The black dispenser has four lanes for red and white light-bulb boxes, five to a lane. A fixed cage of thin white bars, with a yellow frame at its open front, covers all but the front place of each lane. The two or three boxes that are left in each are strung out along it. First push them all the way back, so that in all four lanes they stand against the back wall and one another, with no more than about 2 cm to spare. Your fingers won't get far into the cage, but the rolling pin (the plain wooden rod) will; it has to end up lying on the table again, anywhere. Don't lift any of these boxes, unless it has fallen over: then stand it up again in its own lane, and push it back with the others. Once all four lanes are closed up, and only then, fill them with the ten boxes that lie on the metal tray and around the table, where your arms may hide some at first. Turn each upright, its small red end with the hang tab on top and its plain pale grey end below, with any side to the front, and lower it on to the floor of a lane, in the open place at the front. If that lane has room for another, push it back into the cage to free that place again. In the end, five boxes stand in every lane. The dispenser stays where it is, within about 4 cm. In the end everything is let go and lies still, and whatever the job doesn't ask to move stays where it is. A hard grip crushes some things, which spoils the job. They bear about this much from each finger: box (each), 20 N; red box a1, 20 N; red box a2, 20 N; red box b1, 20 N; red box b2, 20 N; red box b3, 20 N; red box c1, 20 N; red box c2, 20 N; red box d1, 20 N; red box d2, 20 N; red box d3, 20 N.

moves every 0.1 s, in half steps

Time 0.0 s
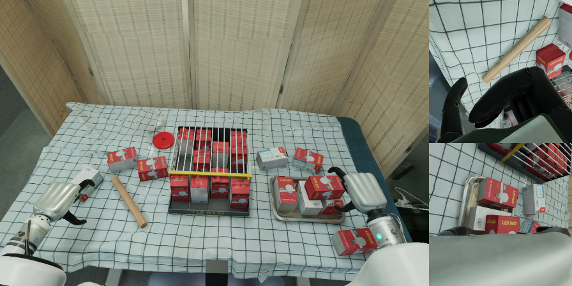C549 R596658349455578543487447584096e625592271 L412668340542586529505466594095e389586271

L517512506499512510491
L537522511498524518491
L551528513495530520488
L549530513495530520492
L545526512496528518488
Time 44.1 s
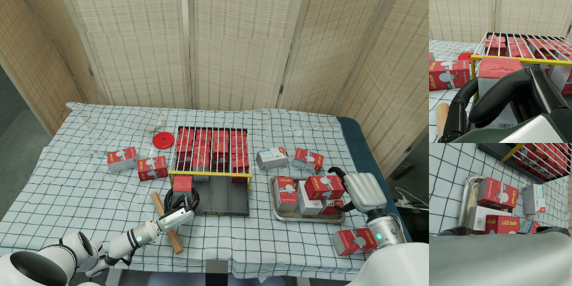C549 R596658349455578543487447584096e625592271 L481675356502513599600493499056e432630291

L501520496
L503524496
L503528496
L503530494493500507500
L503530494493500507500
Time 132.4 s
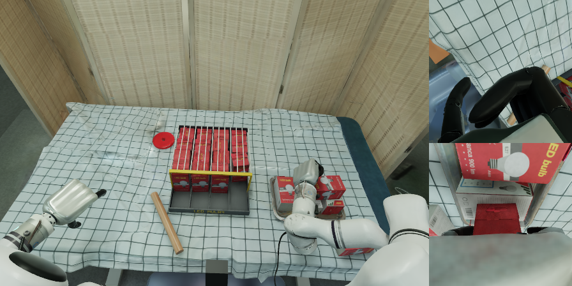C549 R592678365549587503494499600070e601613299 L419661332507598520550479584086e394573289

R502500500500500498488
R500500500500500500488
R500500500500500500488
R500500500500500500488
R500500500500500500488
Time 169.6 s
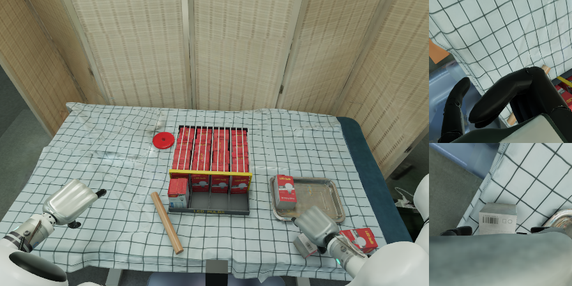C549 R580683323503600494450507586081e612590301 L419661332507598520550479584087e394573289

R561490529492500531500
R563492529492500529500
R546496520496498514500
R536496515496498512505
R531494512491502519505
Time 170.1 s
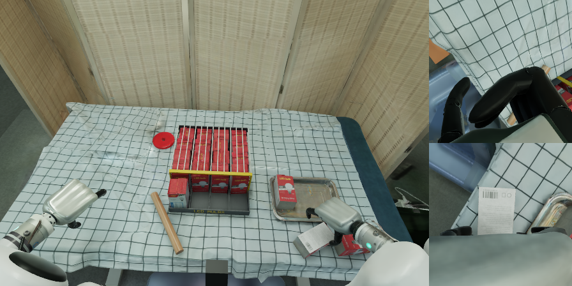C549 R590681329478597487450501587083e615579300 L419661332507598520550479584087e394573289

R542494516494500513500
R527496510495498509500
R521498507494500511500
R518498504492500513500
R518498504494500511500
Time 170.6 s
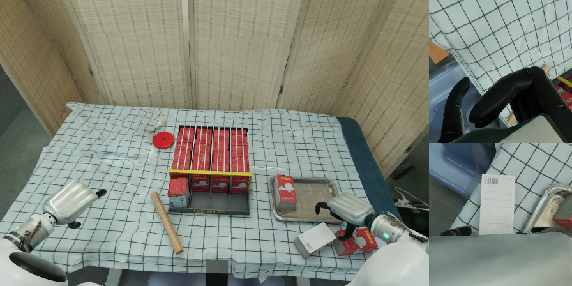C549 R596680331467593482451500587083e615578299 L419661332507598520550479584087e394573289

R514498504494498511500
R514498504494498511500
R510500501497500506500
R506504499492500517500
R504506499483500532500
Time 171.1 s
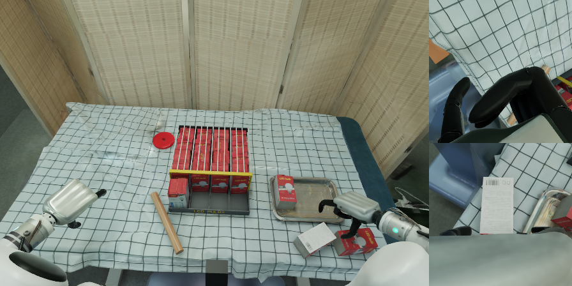C549 R598679332452584475452499588083e616581298 L419661332507598520550479584087e394573289

R508508501492496517500
R500506498
R495502495
R496500497
R496500497
R498500498
R498502498
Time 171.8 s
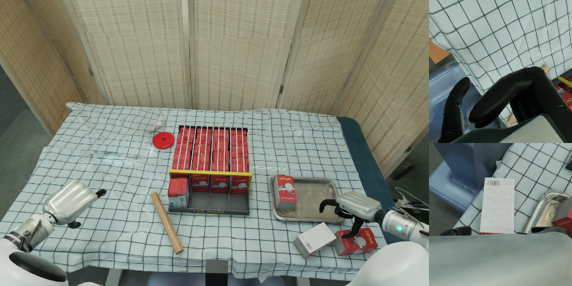C549 R599680333449582472451499587083e616585297 L419661332507598520550479584087e394573289

hold
hold
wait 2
R501522496498506498500
R501546494498512498500
R491554489498510502500
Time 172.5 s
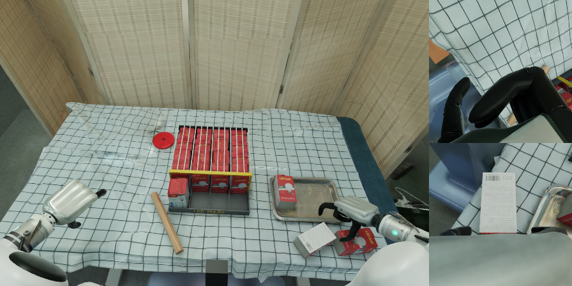C549 R599685332449582474455500589083e616589296 L419661332507598520550479584087e394573289

R487552490
R488536496
R492524497
R498510502500500498494
R500506500500500498494
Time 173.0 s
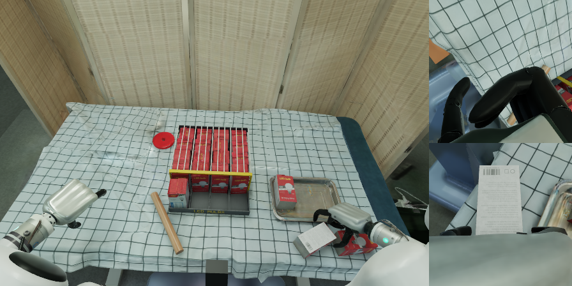C549 R597692330449582474455500589083e616595295 L419661332507598520550479584087e394573289

R500502502500500500488
R500500502500500500488
R502500502500500500488
R500500500500500500488
R500500500500500500488
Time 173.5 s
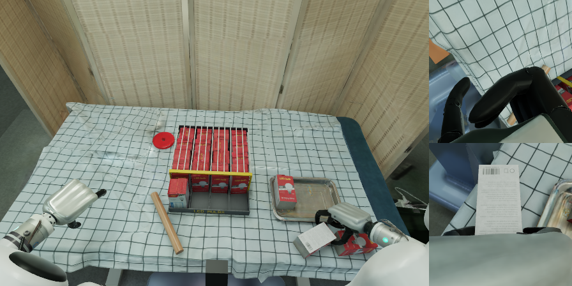C549 R597692331449582474455500589059e615595295 L419661332507598520550479584087e394573289

R500500500500500500488
R500500500500500500488
R500500500500500500488
R500500500500500500494
R500500500500500500494
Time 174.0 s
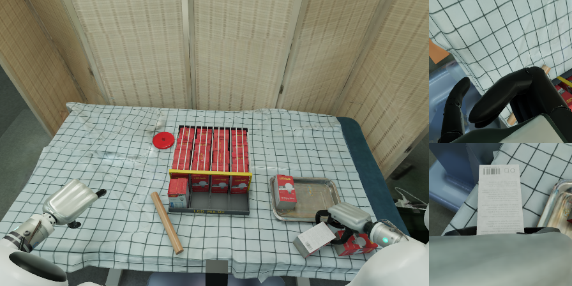C549 R597692331449582474455500589056e615594295 L419661332507598520550479584087e394573289

R494472503504498499494
R487442506511496495504
R470434514521490493500
R453446516528486490500
R437456515530484490500
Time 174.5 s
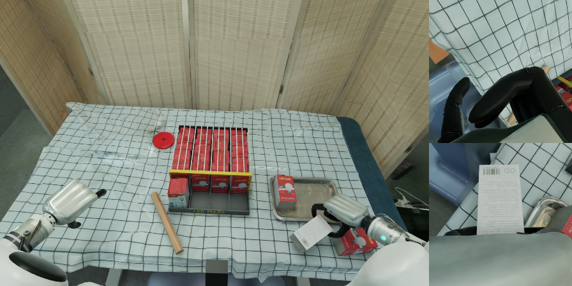C549 R590681333458589484447490584056e616587297 L419661332507598520550479584087e394573289

R433460515532486490500
R430466510530486490500
R428472508528486490500
R451482505517492496500e500502498
R449486501517492496500e501508496
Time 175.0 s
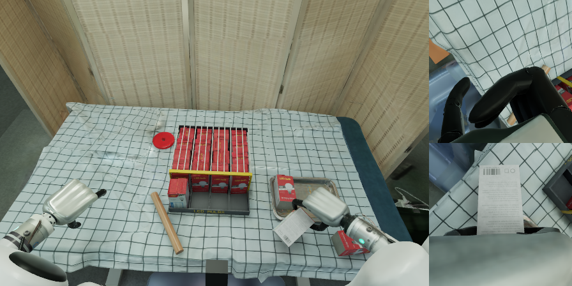C549 R575675335468595502435477573056e615586299 L419661332507598520550479584087e394573289

R443488500524488487500
R446488497517490494500
R444490498517490496500
R435490501524488489500
R442490498517492494500
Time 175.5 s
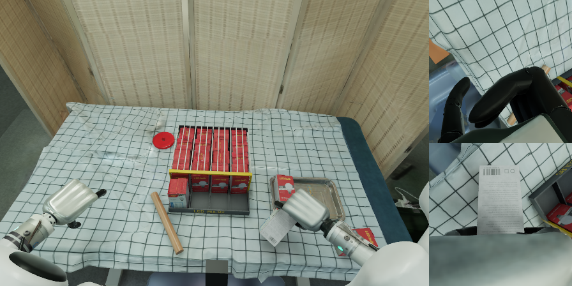C549 R561673335478596518426471561056e613591300 L419661332507598520550479584087e394573289

R442490496515492496500
R434490497521488491500
R440492494517490494500
R440492494519490495500
R434492497523488491500
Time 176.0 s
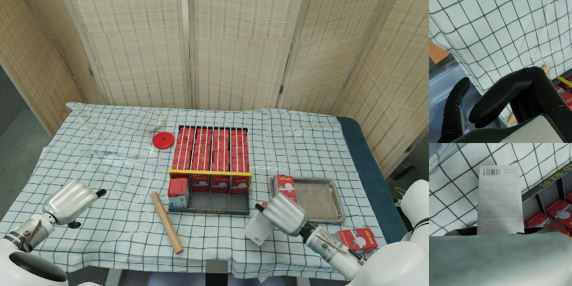C549 R548671335485593534418469548056e609598301 L419661332507598520550479584087e394573289

R440492494517490494500
R440494494517492494500
R432492495524490489500
R440494494517490494500
R440496496517490494500
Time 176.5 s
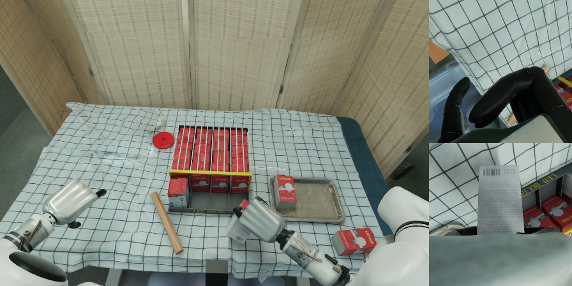C549 R533669334488586549412468535056e603607303 L419661332507598520550479584087e394573289

R434494499526488487500
R442496496517490492500
R444496498517490492500
R435496503524490489500e467528502
R443496500517490492500e474524498
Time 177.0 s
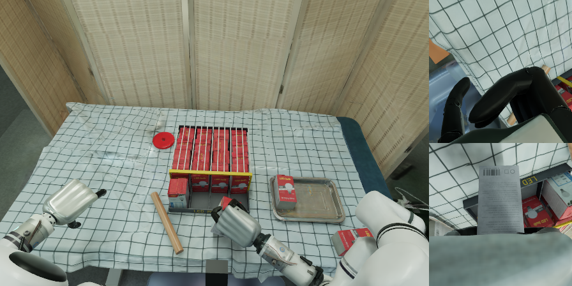C549 R518667334491576564406472520056e595614304 L419661332507598520550479584087e394573289

R445498502519490493500
R436496509526490487500
R445498504519492491500
R445500506518492490500
R437504515524490487500
